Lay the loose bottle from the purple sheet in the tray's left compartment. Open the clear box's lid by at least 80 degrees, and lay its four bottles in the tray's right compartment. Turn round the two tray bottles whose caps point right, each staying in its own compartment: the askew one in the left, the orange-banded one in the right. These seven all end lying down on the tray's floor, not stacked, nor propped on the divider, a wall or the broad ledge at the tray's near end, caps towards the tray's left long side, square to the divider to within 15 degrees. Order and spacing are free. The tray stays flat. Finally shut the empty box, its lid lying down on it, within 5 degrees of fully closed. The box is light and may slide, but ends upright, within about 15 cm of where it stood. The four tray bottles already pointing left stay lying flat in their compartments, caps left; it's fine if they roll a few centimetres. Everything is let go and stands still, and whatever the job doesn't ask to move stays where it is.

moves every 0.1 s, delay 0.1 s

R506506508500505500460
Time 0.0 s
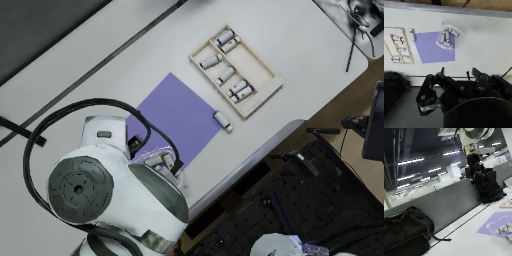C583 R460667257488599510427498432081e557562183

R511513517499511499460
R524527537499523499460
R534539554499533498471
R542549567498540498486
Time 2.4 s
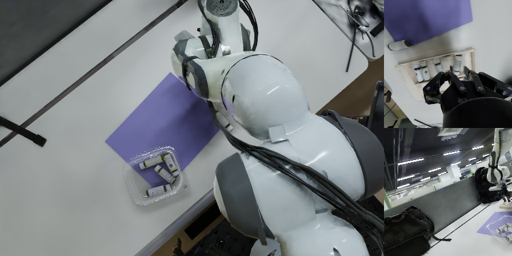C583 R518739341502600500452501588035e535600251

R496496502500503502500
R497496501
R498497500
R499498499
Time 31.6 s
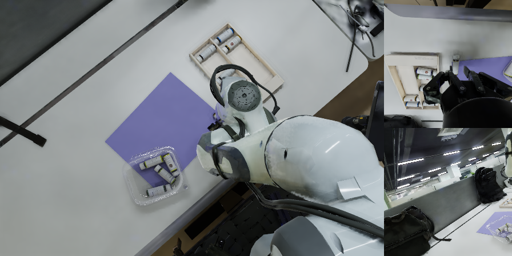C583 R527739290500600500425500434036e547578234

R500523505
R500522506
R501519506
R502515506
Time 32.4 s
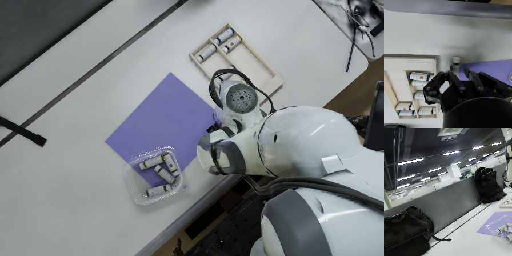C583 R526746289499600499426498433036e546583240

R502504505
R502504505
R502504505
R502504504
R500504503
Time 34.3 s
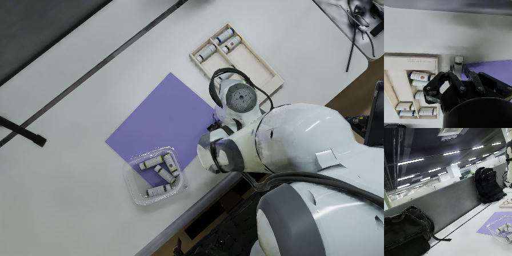C583 R527748290500600500426500433029e545584241

R500499499500499500477
R500499499500499500477
R500499499500499500478
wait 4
R501493499
R501487499
R500473510501510500490
R499459519502519501490
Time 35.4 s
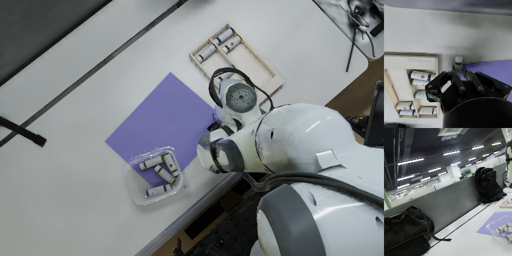C583 R527747291500600500426500433022e545583240

R498457537503538502490
R496460553505553503490
R494474564506563503490
R491488569507568503490
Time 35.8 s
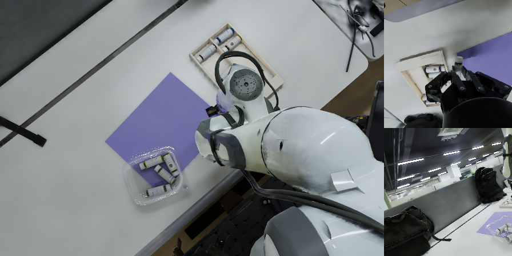C583 R527736303499600507406501465022e545580235

R488499571507570501490
R488507574507570500490
R489515574506566498490
R491520575506562496490
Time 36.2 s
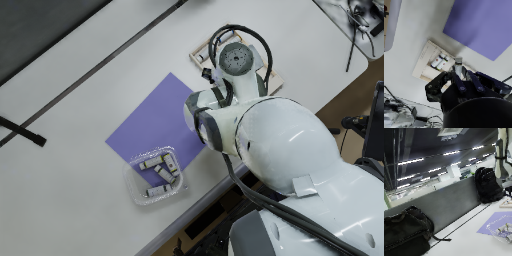C583 R525730322505599514406500535022e535583235

R493525561504546496490
R495527549503531497490
R497524531501517498490
R499518518500510499490
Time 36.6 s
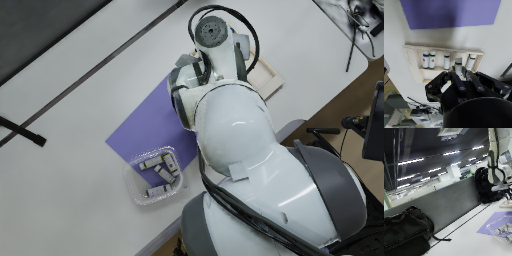C583 R523734337515598515431500572022e523594240

R499510510499506500490
R498506506499504501490
R497504504499503501490
R497504503499503501490
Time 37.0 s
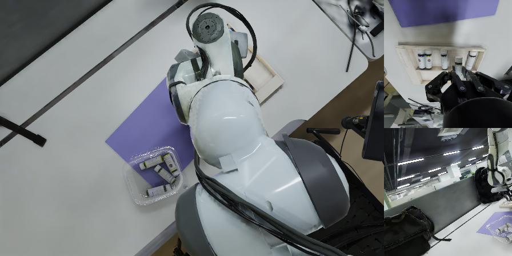C583 R523736340517598514434500575022e521598242

R497505503
R498505503
R499505502
R500503501
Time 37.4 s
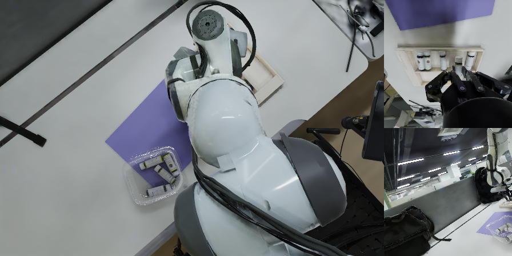C583 R523737340516598513436500577022e520599243

hold
hold
R501498500
R501498500
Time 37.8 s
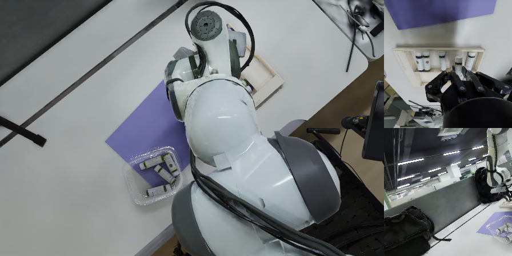C583 R523738341517598513436501577022e520600243

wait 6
R499501498501500499490
R499504498
R498510498504500496490
R498516497506500494490
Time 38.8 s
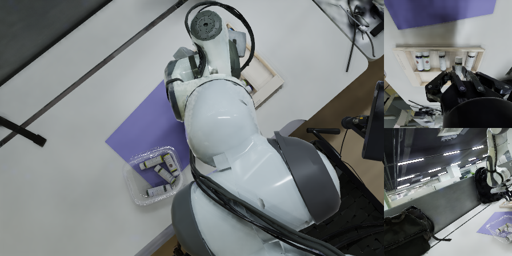C583 R522738341517598513435501576022e519600243

R498519497506500493490
R497521496506500493490
R498517497505501495490
R499511497504501498490
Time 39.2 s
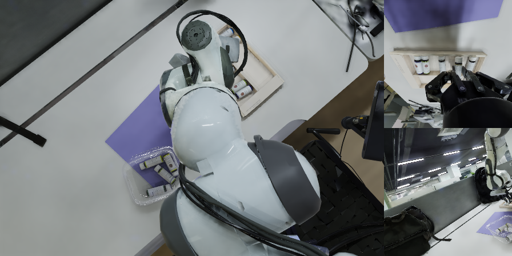C583 R520742339521596516435501576022e515603242

R499509497500501502490
R498509496497501505490
R499511497493501510490
R499511499490501513490
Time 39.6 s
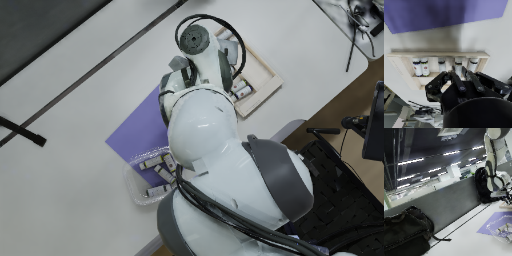C583 R521745339520597515435501576022e516604243

R499507501490500513490
R499503502491500511490
R499502501495500507514
R498501500497500504500
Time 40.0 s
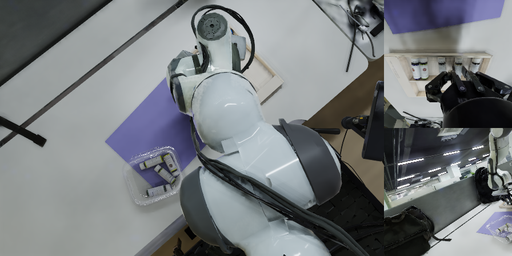C583 R521747339510599507435501576022e523604248

R497500499
R496500498
R496500498499500502490
R496501498499500502490
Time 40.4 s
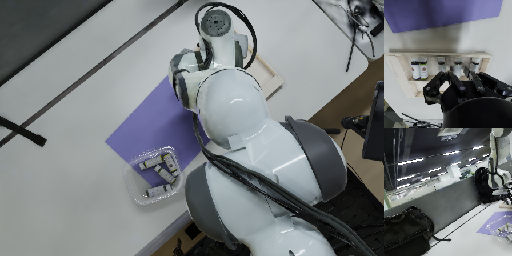C583 R521747340509599506435501576036e524604249

R497500498499500502491
hold
hold
hold
